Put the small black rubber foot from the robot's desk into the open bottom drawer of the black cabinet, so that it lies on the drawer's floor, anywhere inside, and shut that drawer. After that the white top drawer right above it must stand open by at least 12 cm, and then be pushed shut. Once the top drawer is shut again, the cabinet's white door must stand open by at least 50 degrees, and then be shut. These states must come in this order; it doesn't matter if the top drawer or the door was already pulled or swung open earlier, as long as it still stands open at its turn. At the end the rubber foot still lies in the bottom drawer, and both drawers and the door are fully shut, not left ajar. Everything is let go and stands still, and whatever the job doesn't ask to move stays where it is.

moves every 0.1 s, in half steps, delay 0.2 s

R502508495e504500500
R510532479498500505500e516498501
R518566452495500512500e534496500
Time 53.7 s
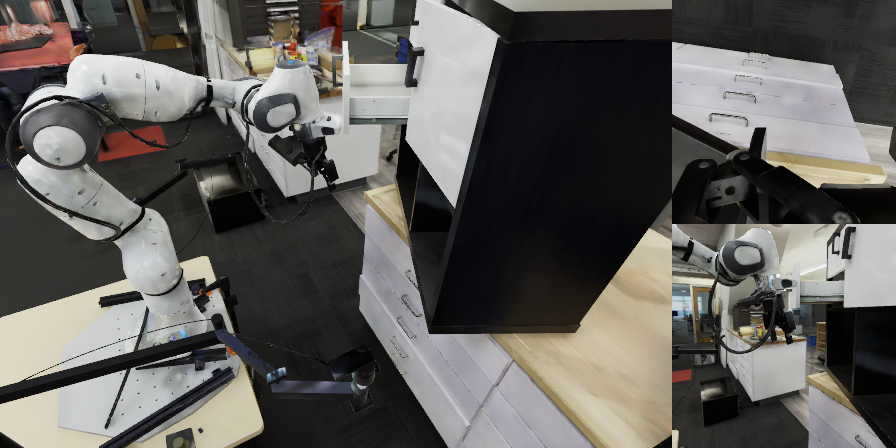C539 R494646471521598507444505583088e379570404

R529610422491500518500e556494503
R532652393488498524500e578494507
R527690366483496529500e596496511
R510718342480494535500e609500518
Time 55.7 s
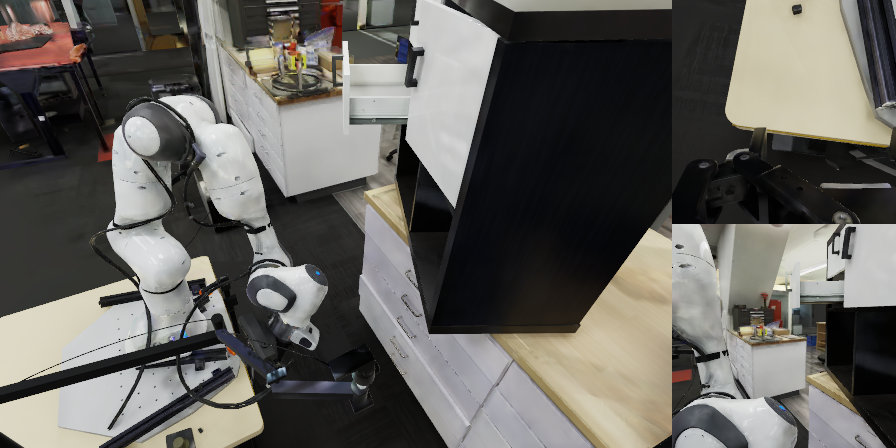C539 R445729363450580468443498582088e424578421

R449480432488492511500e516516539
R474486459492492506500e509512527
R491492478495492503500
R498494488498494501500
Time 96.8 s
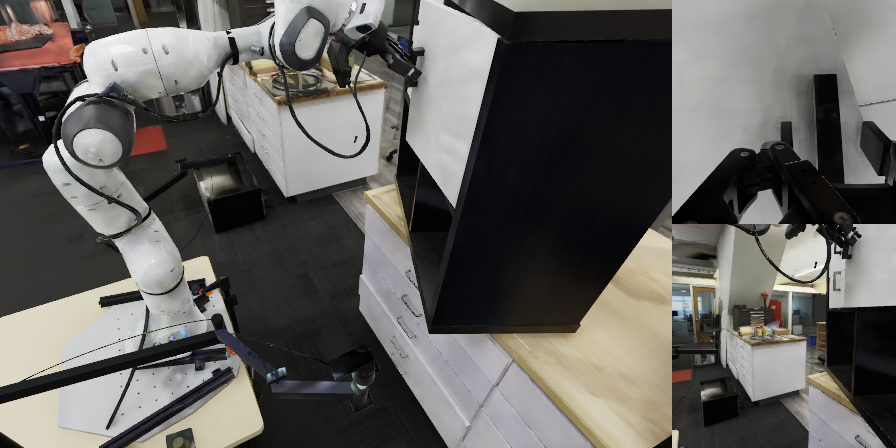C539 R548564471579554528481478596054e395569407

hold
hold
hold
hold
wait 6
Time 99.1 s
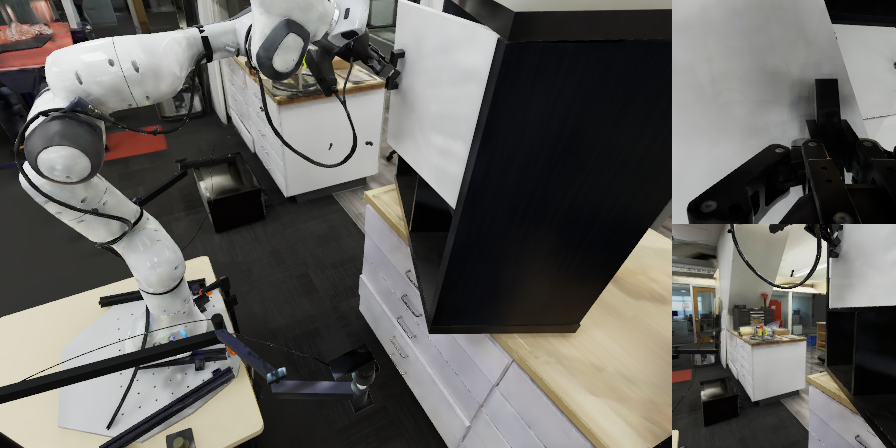C539 R531565465571554545460479589018e383572393

R385500413501442497490
R395500406501444497490
R402500402504444498490
R416498404504446498490
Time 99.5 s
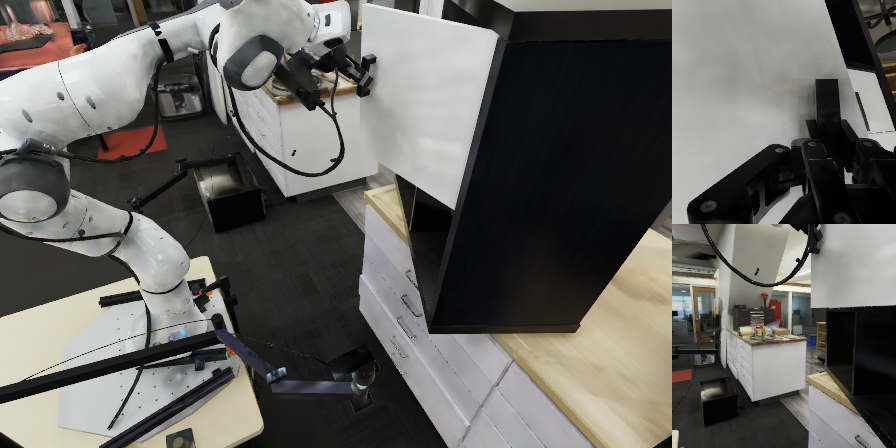C539 R514565454557555561438481576018e375578377

R426498405504450498490
R443498417504456498490
R455496426502462499490
R467496441503468501490
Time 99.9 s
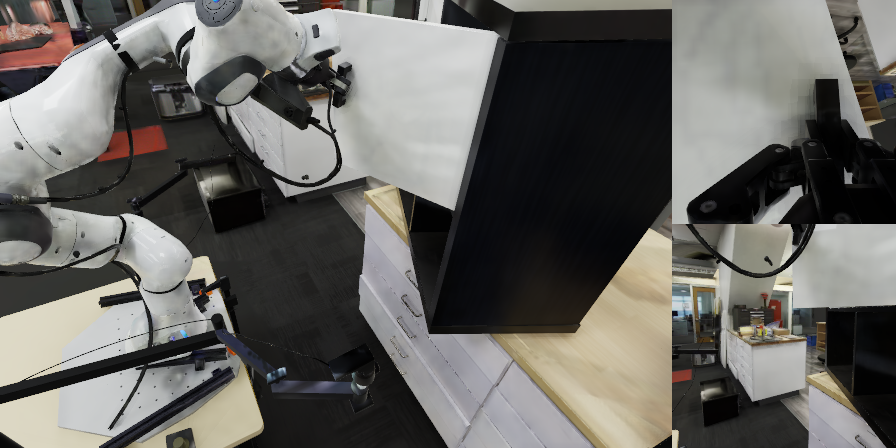C539 R502566440542555572422481560018e373585364

R476496449501472502490
R481496460501474502490
R484496465501478502490
R491496478501482502490
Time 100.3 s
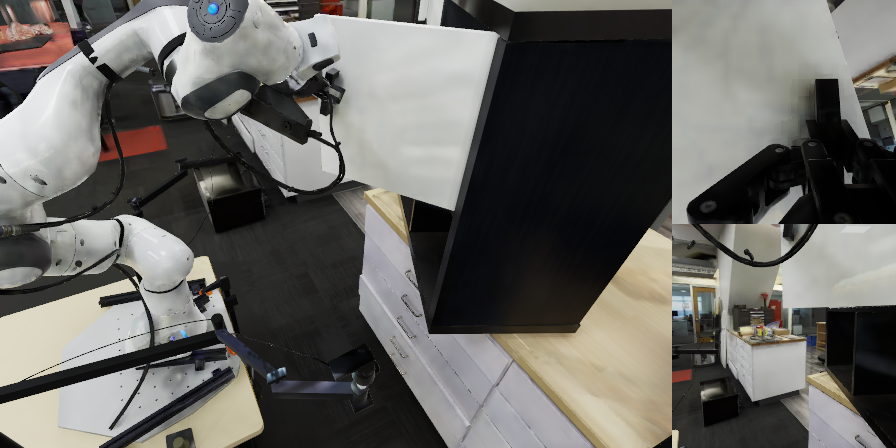C539 R498566432533555577415482550018e373589359

R495494487503486501490
R499494494503490501490
R501494497503492501490
R502494499503492501490
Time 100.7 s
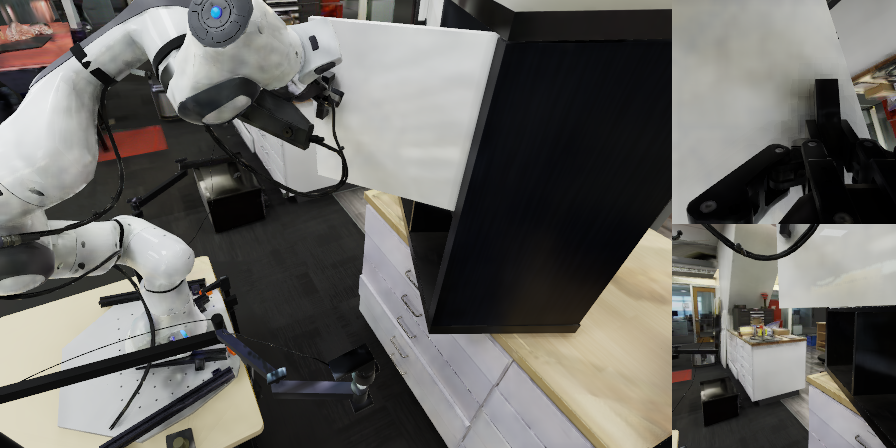C539 R496566429530555578413482546018e374590357

R502494499503492501490
R503494501503492501490
R504494503
R505494504
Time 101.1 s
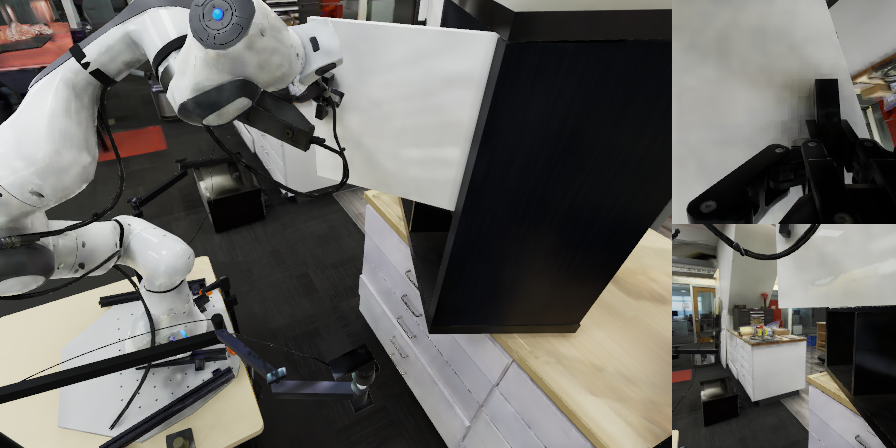C539 R496566428528554579412481544018e375590357

R505494506
R505494506
R505494504
R504494503
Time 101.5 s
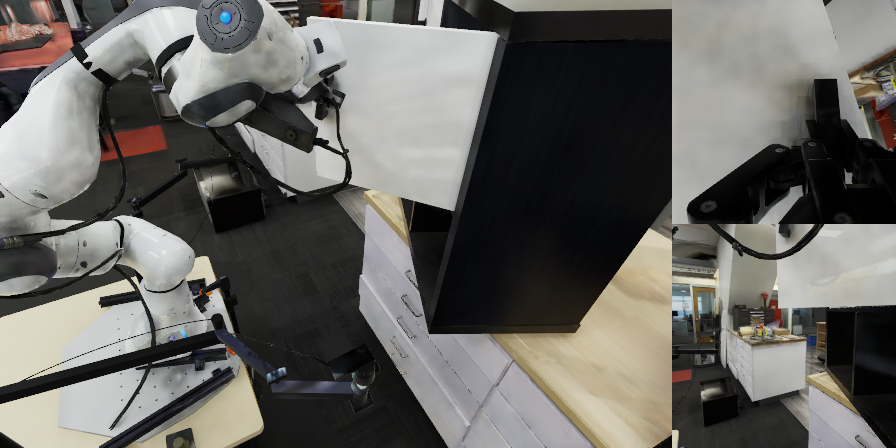C539 R496566429526554580412480542018e376589357

R504494500
R504494498
R504494498499502498526
R504494498499502498526
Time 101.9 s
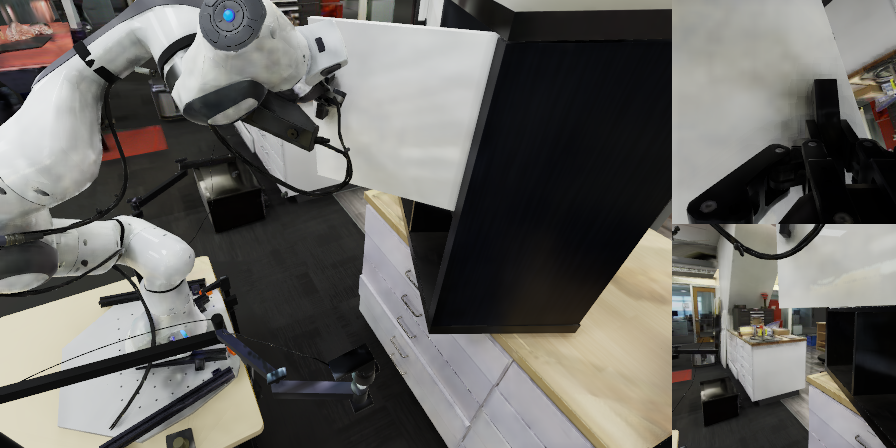C539 R496566429526555580412480542018e376589358

R504494498499502498526
R500502500500502500517
R496510502498500501507
R495512503
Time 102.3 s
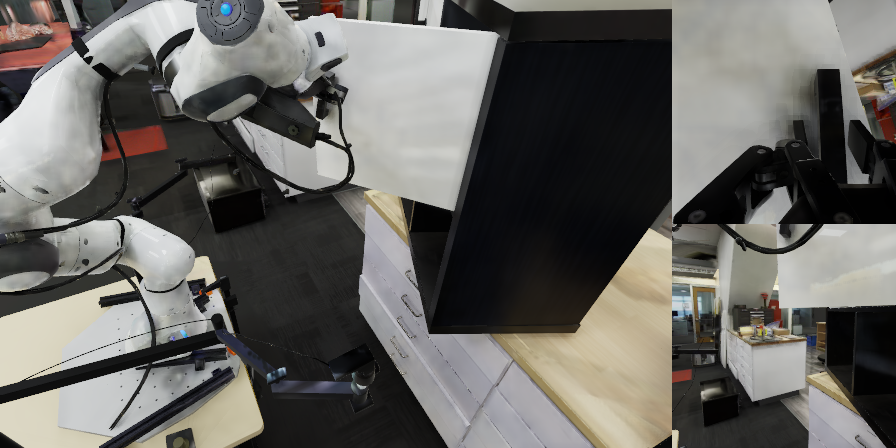C539 R497564429527554580412481543044e377588358

R495512503
R494510501
R494510501
R495508498
R495506498
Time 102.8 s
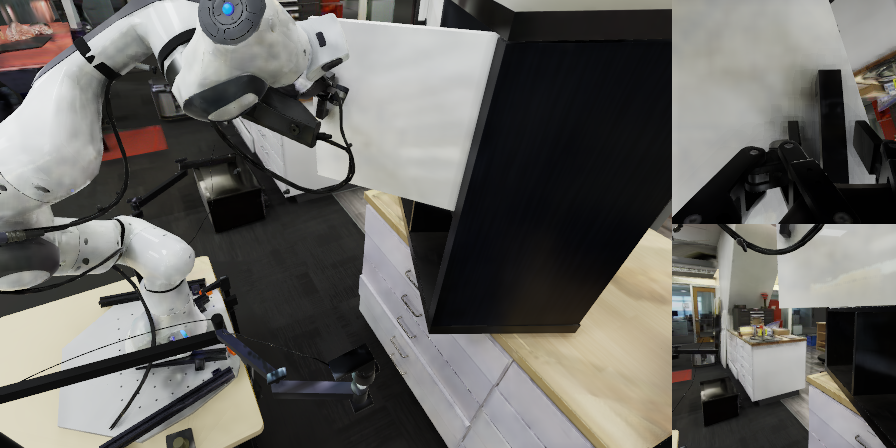C539 R497565429527555579412481543044e377588358

R495502496
R495502496
R497500495
R497502495
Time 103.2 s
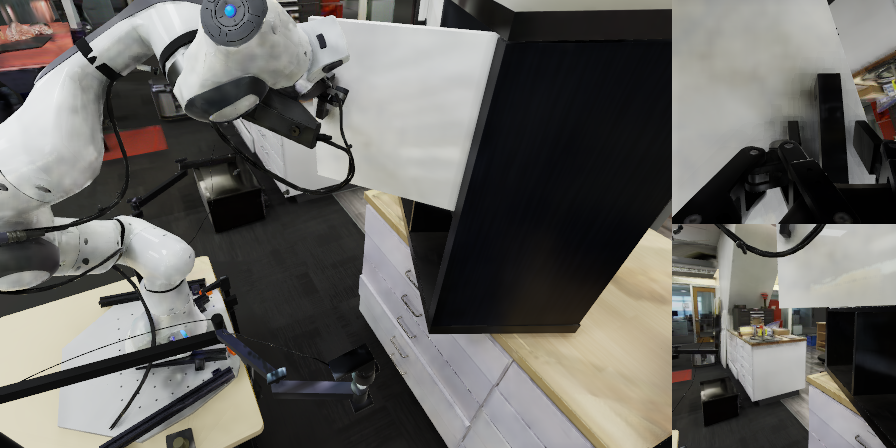C539 R497565429526555580411481542044e377588358

R498502496
hold
hold
hold
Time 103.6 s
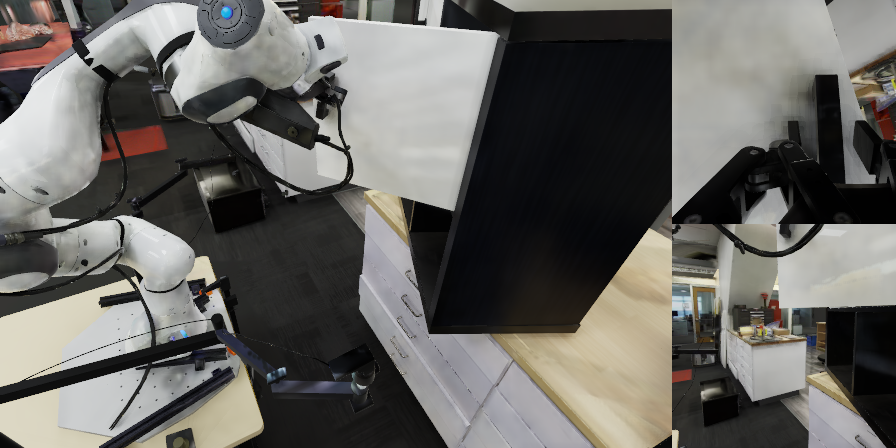C539 R496565429526554580411481542044e376589358

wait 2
R510500515500506500500
R519498533500510500500
R538498564501524502500
R553498590502538504500
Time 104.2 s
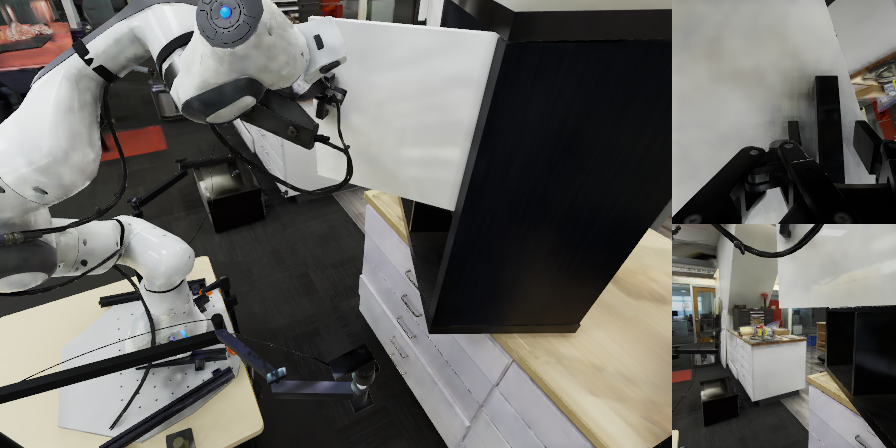C539 R497565430528554579412482543044e375588359

R572500604500548504500
R582504611501554506500
R596506606501556506500
R603506598501556506500
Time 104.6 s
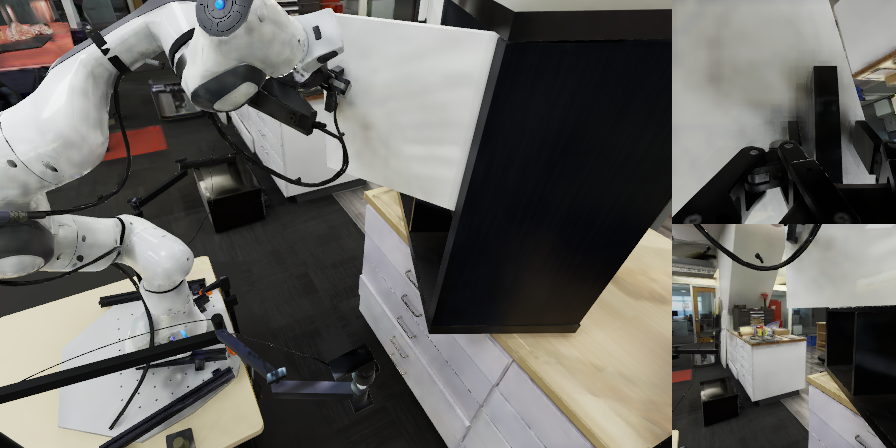C539 R504564443542553574421482558044e374584366

R612504586503556505500
R618500579503556505500
R624498569503558505500
R630492563503558505500
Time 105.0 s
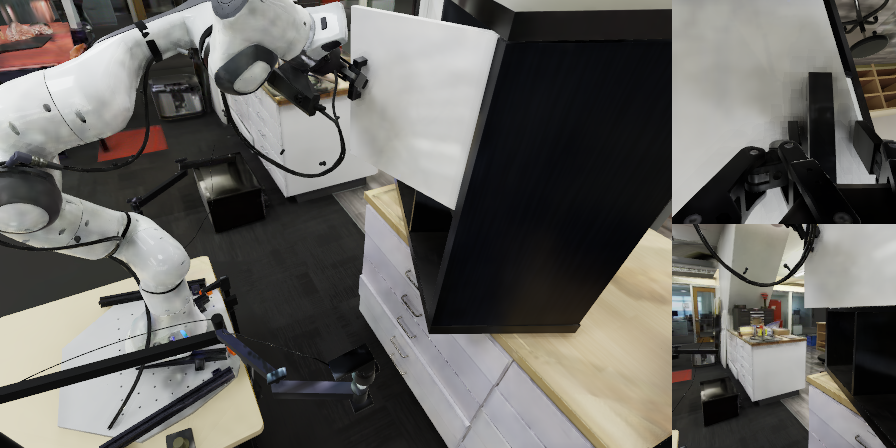C539 R519565459561553559441481579044e376575383

R638486557505558504500
R644482551506558503500
R641480542505554502500
R635478534505550502500
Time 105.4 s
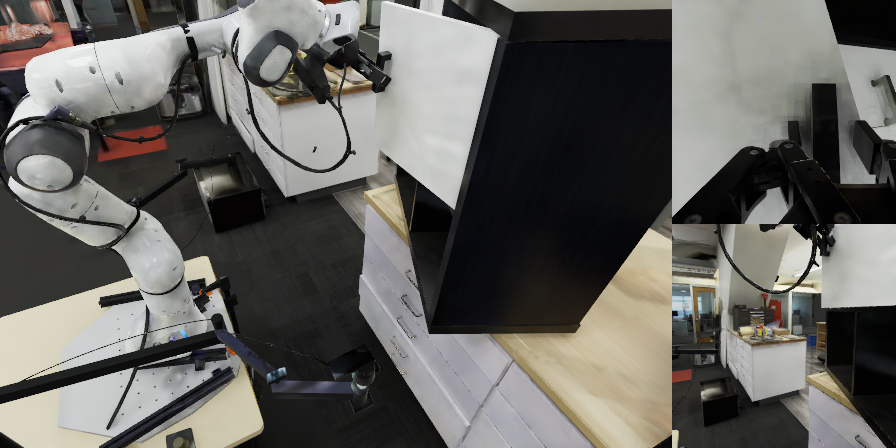C539 R533566467573554543461481590044e383571397

R618476524507542501500
R604472518507536501500
R585472512507530501500
R570474509507526501500
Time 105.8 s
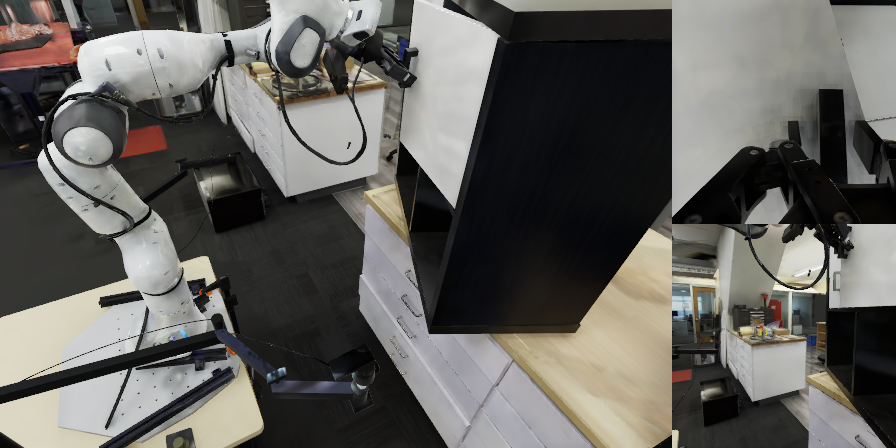C539 R550567472580554526482481597044e395570409

R556474507507522501500
R546476506505520502500
R539478505505516502500
R531478504504514500500
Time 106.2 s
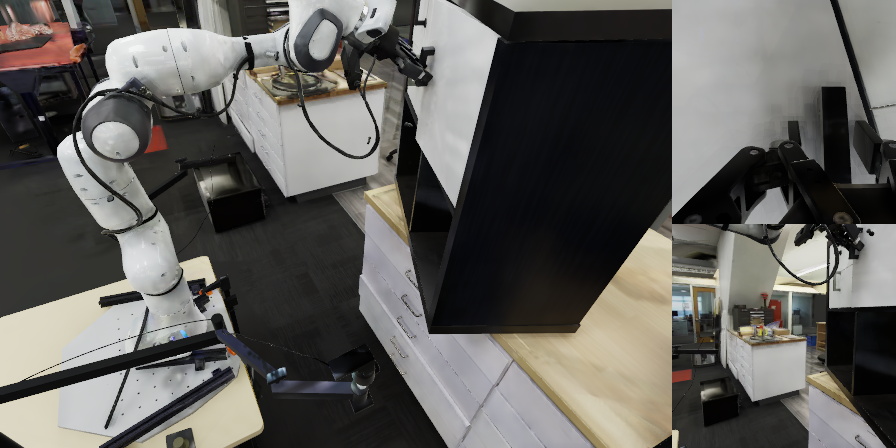C539 R557566472582554520490480597044e401570413

R527480504504512500500
R522482504503512501500
R518482504504510503500
R513482504504508503500
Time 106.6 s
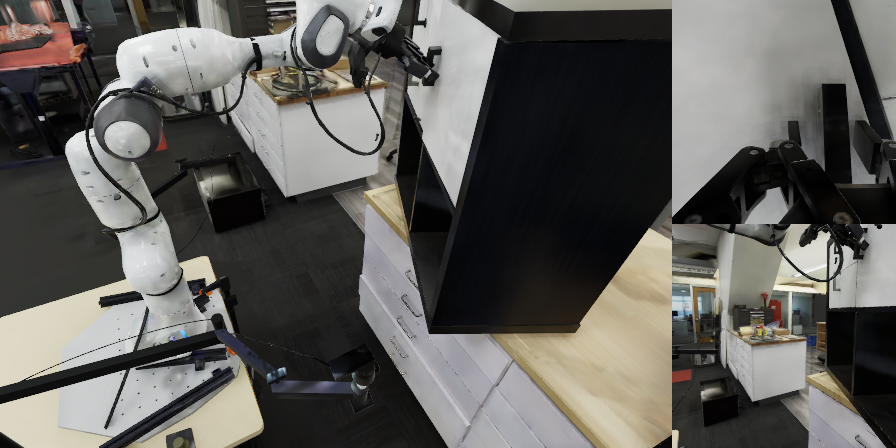C539 R560566472583554516494480598044e405571415

R511482503505506502500
R508484503504506500500
R506484503504506500500
R506486503504506500500
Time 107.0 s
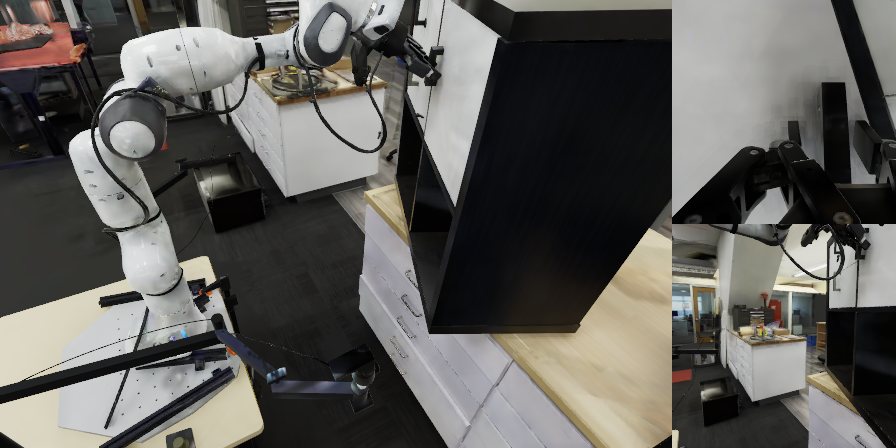C539 R561565472583554515495480598044e406571416

R506488503
R504492503
R504496503
hold
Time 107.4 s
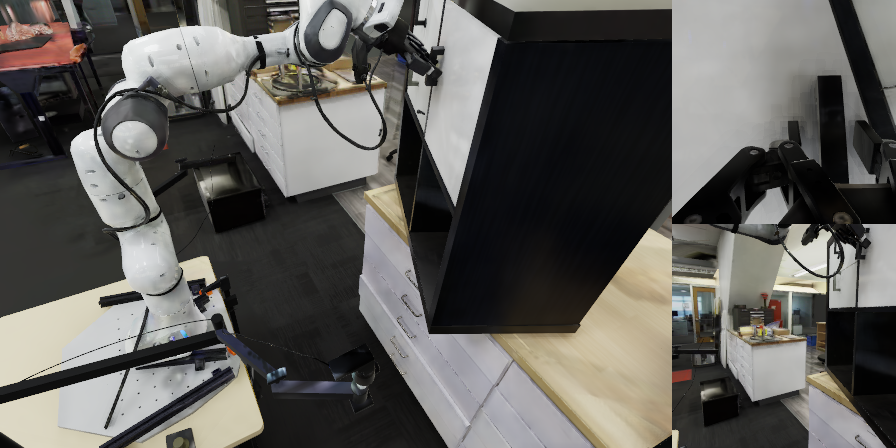C539 R561564473583554514497478597044e407571416

hold
hold
hold
R498500501500498500528
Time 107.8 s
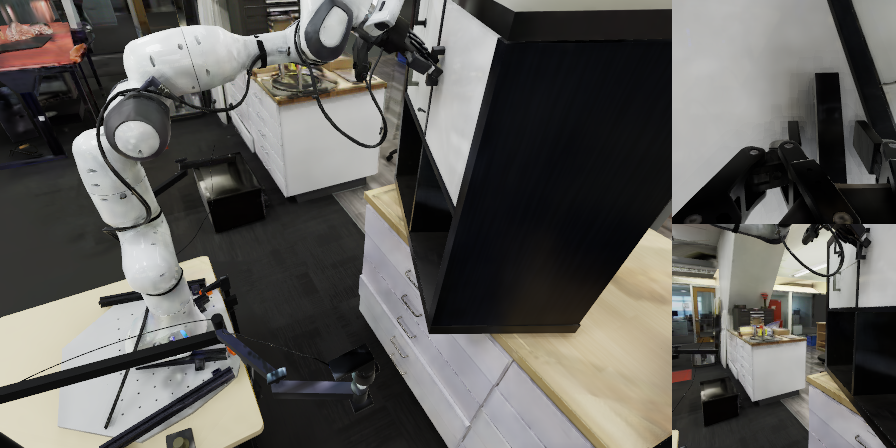C539 R562564473583554514498478597044e407572416

R496500500500498500528
R487500500500498500525
R475500500500498500515
R448502500500498500505
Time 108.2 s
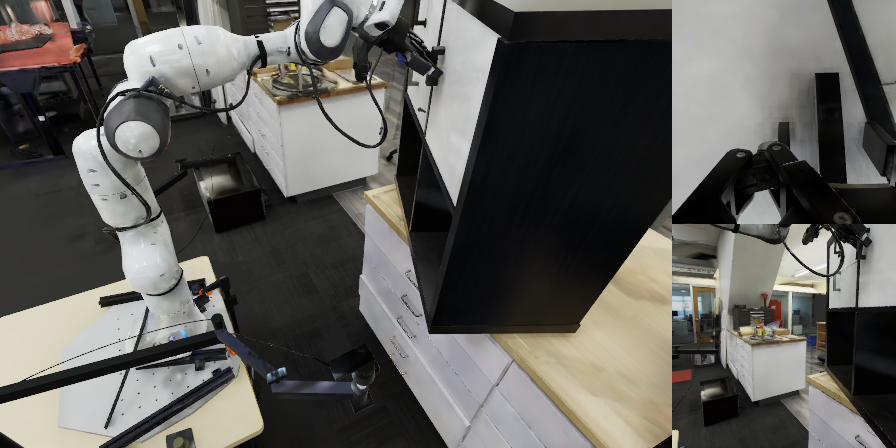C539 R562564473583554514498478597067e407571416

R421502496
R389506495
R367512490
R374516487
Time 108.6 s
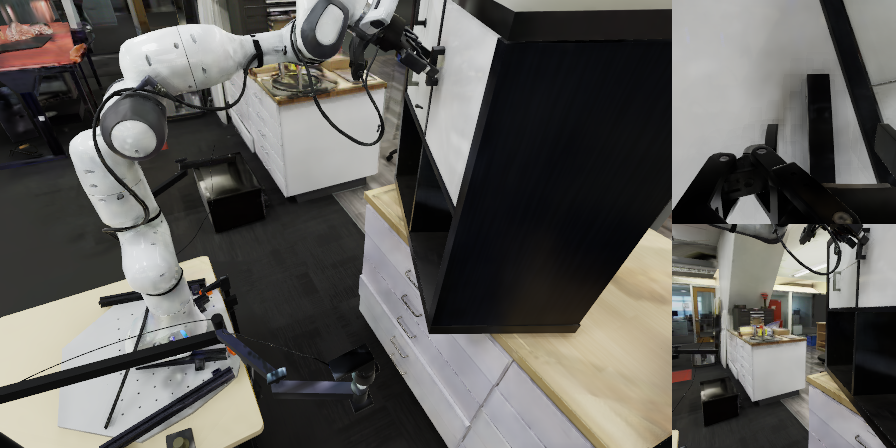C539 R557562474584553514498478597072e403571415

R388522484
R409526482
R426528484
R447526485
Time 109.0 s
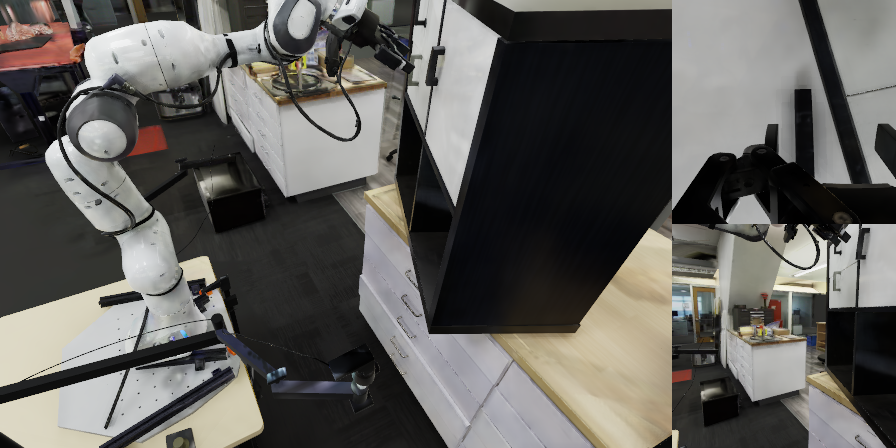C539 R543561474584552515497478597072e393569411

R461524486
R471522488
R477520490
R479518490
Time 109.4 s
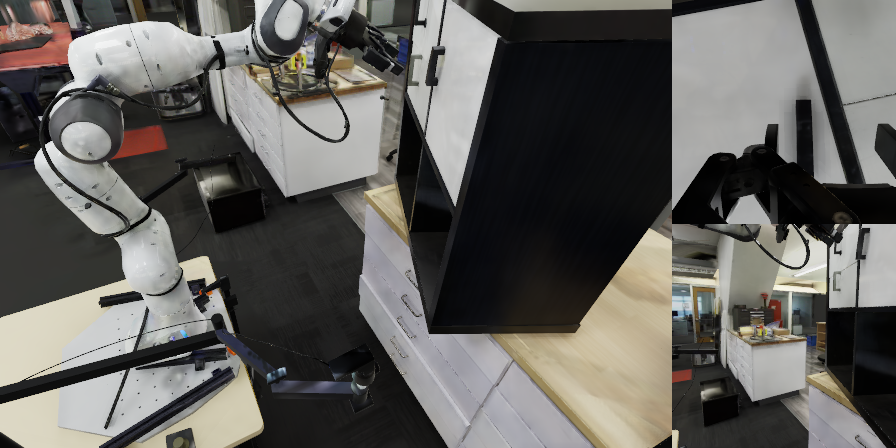C539 R539562474584553515497478597072e388569408

R482514491
R486508494
R491504496
hold
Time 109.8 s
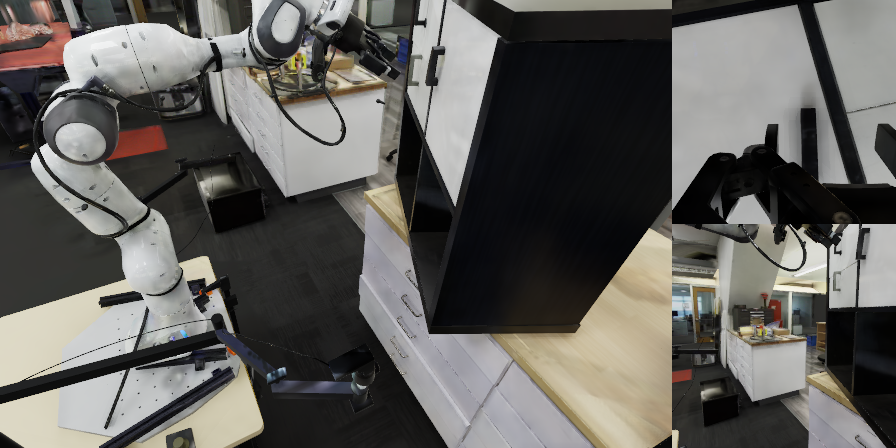C539 R537564473583554514497478597072e386569407

hold
R504500503
R506498503
R506498503
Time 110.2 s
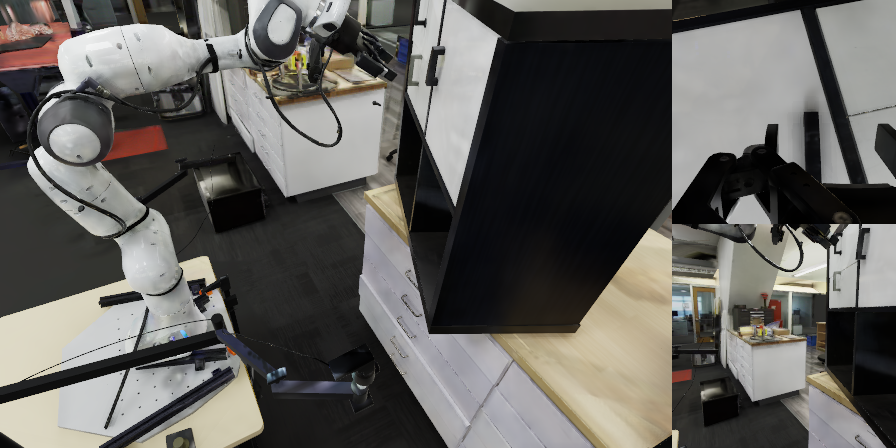C539 R536565472583554514498478597072e385569407

R505498504
R505498504
R505498504
R506498503
R505498504
R505496504
R504496503
R504494503
R504494503
R504496503
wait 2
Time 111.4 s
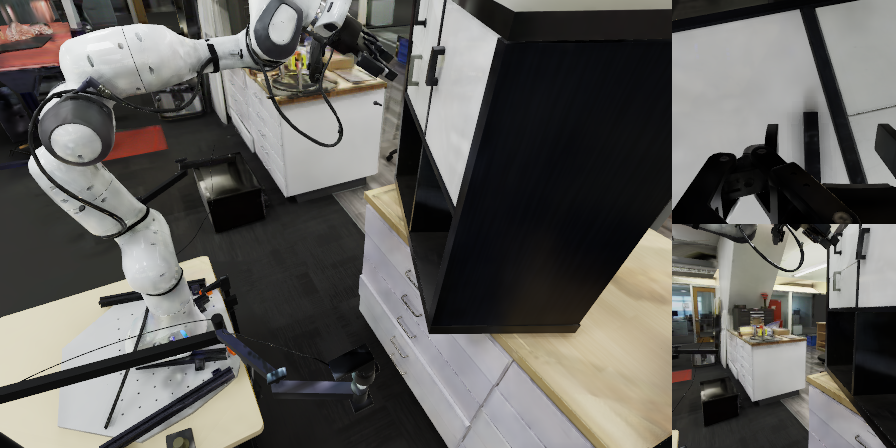C539 R536564473583554514497478597072e386569407

hold
hold
hold
hold
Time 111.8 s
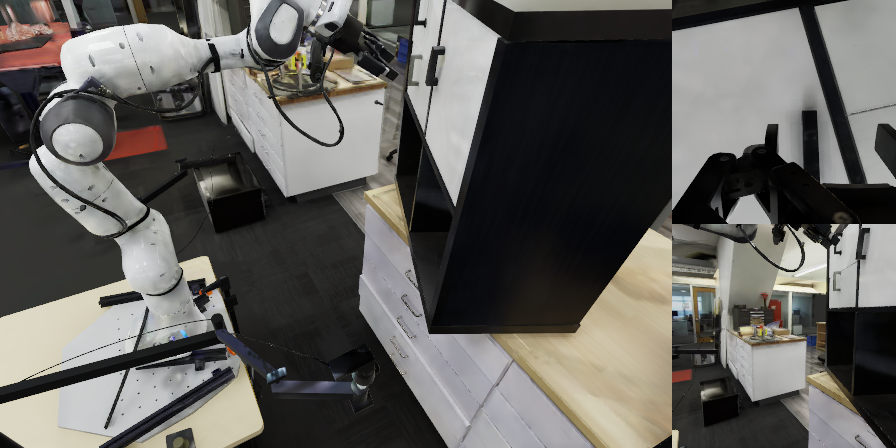C539 R537564473583554515497478597072e386569407

hold
hold
hold
hold
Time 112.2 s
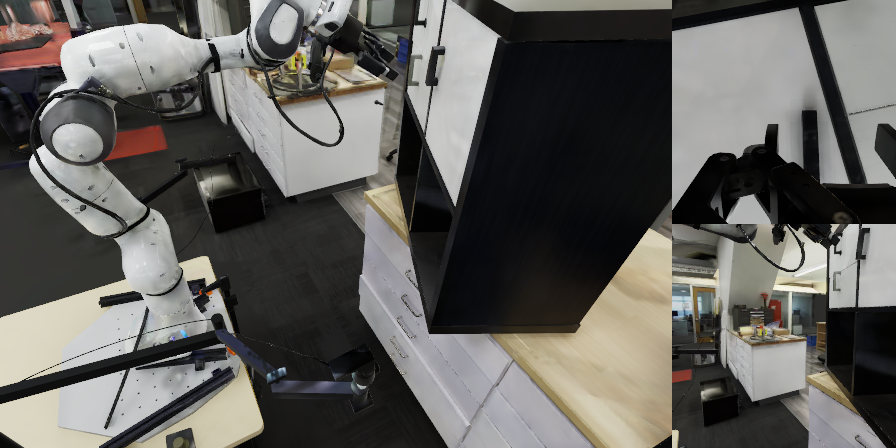C539 R537564473583554515497478597072e386569407

hold
hold
hold
hold
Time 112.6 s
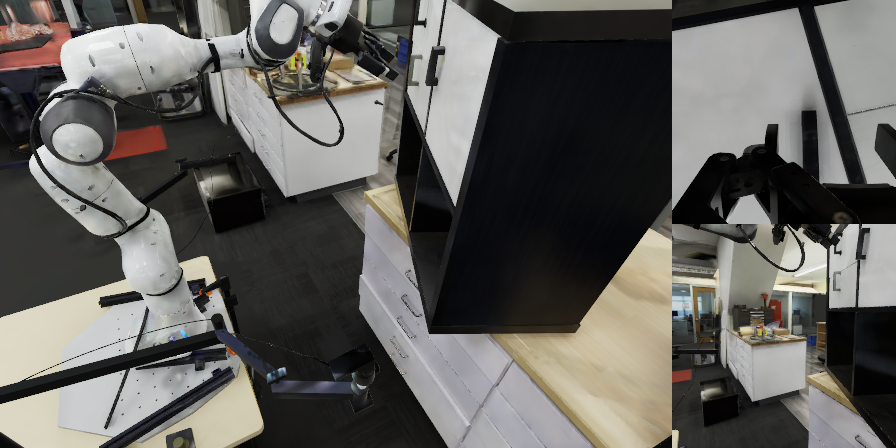C539 R537564473583554515497478597072e386569407

hold
hold
hold
hold
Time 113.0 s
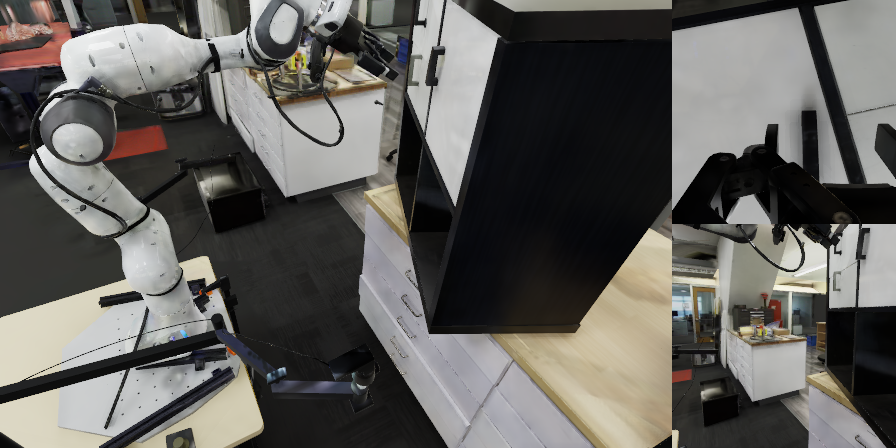C539 R537564473583554515497478597072e386569407

done
